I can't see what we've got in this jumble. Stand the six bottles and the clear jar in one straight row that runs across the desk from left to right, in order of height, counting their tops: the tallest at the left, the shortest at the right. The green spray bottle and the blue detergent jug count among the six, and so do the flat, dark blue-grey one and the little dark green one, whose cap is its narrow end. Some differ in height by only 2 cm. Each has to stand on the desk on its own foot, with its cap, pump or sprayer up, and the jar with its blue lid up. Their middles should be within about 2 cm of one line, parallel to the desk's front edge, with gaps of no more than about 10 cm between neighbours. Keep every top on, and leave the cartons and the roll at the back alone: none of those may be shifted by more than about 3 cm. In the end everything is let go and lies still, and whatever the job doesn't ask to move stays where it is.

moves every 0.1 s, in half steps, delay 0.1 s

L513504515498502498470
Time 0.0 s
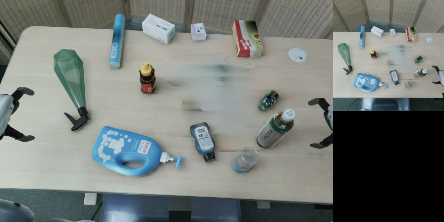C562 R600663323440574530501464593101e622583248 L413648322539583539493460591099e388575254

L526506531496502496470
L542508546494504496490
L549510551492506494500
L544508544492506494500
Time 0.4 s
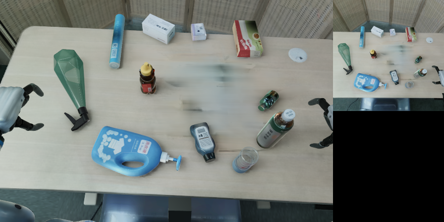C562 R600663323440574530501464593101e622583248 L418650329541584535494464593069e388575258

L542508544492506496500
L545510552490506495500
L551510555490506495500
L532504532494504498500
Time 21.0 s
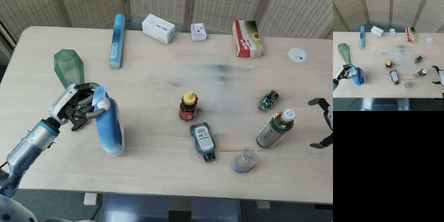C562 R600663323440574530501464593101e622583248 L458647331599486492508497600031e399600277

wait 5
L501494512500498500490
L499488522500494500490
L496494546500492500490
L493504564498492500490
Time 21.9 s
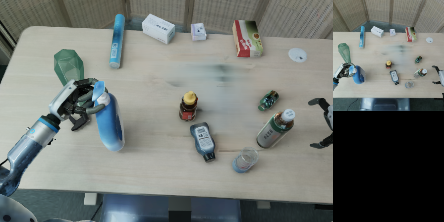C562 R600663323440574530501464593101e622583248 L458646335599486494505496600031e399599278

L496506544
L498510542500494500490
L497516558500490498490
L499514554500490498490
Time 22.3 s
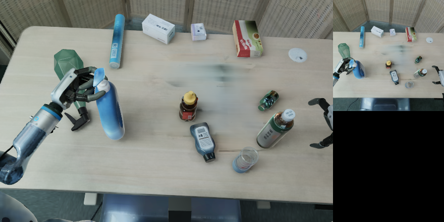C562 R600663323440574530501464593101e622583248 L457647346599486500500497600031e402601281

L502512546498490500490
L504512546498490500490
L504508544500492498490
L504508534500494498490
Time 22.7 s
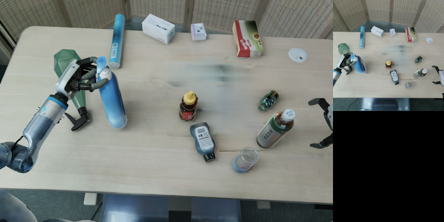C562 R600663323440574530501464593101e622583248 L457649357599485507492498600031e405604283

L503506520
L503510512500498500490
L501514512
L503516512498496500490
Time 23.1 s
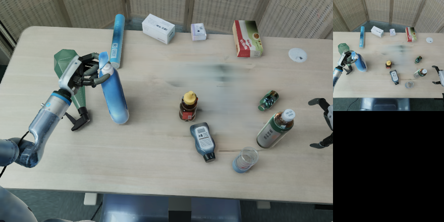C562 R600663323440574530501464593101e622583248 L457651361598484510490498599031e408606285

L503514510
L502512506
L502510504
L502512502
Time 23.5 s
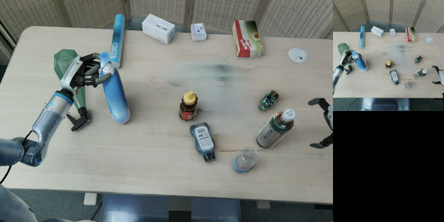C562 R600663323440574530501464593101e622583248 L457653363598485512488498599031e410608285

L502514500
L502512498
L502506498
hold
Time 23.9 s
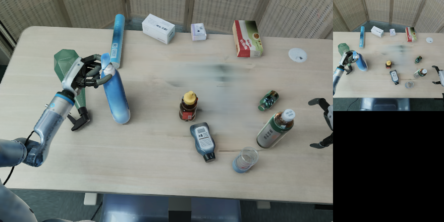C562 R600663323440574530501464593101e622583248 L457655363598485512488498599031e411610285

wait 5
L500502500500500500538
L500500500500500500538
L500500498500500500526
L500502500500500500506
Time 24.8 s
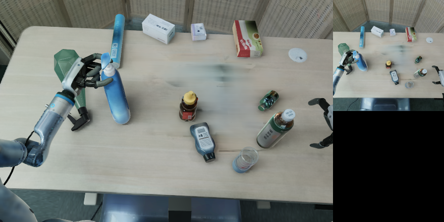C562 R600663323440574530501464593101e622583248 L457655363598484511488498599055e411610285

hold
hold
hold
L480496497
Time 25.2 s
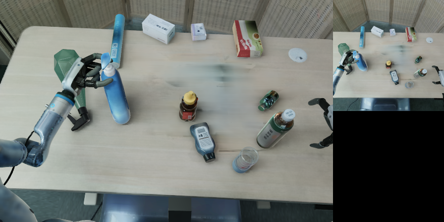C562 R600663323440574530501464593101e622583248 L457655363598485511488498599056e411610285

L460490494
L436488493505500510500
L427488492507504518500
L446492495505504516500
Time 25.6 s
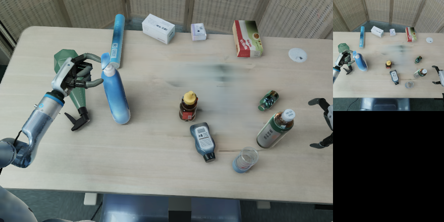C562 R600663323440574530501464593101e622583248 L449653361599487510490497599057e409609283

L466502496509506524500
L476508491512510531500
L478510493514510535500
L482510495514512535500
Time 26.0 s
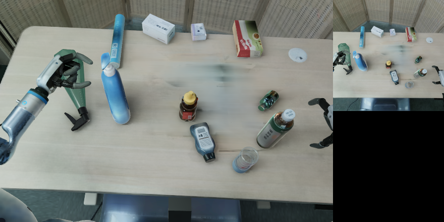C562 R600663323440574530501464593101e622583248 L442654360600505504496489599057e407607283

L486512495512512535500
L490512497514512535500
L490510497512514533500
L490512495512514535500
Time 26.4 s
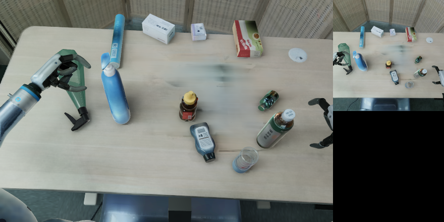C562 R600663323440574530501464593101e622583248 L439657358595530497509481598057e406605283

L490512495514514535500
L492512494512514533500
L488516493514514535500
L486516493512512533500
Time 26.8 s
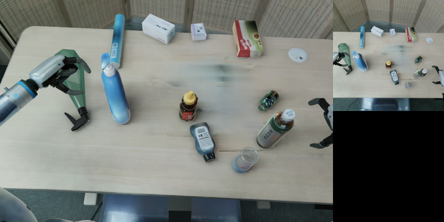C562 R600663323440574530501464593101e622583248 L437661357583555492525476594057e405602285

L483518489512514533500
L481518489512514533500
L475524485514514533500
L471526484514514531500
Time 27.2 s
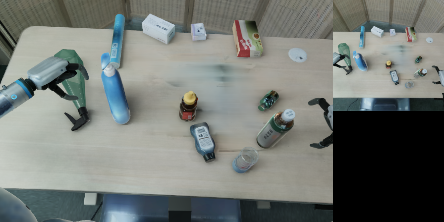C562 R600663323440574530501464593101e622583248 L434665354566575491541475588057e404598286

L469528482514514531500
L471530484514514531500
L475526487516514531500
L477524489516512531500
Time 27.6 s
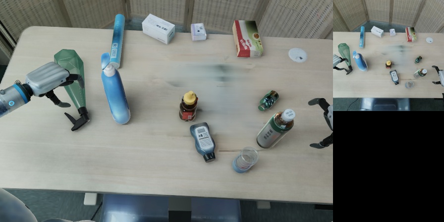C562 R600663323440574530501464593101e622583248 L428672351545589494555477580057e403597285

L485522491516512531500
L490520495516512531500
L494518498516512529500
L494518500516512529500
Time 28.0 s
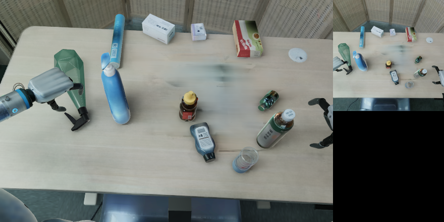C562 R600663323440574530501464593101e622583248 L425677350522597504568482571057e402593286

L498518500516512531500
L500516500516512531500
L502514500514512529500
L502514504516510529500
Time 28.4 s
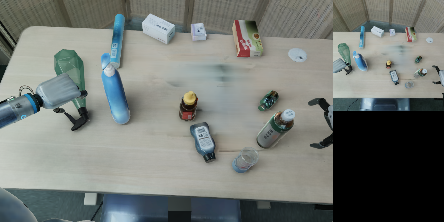C562 R600663323440574530501464593101e622583248 L424681349499599515578491562057e402589287

L502516504516510529500
L502516502516510529500
L504516504516510529500
L506516504516510529500
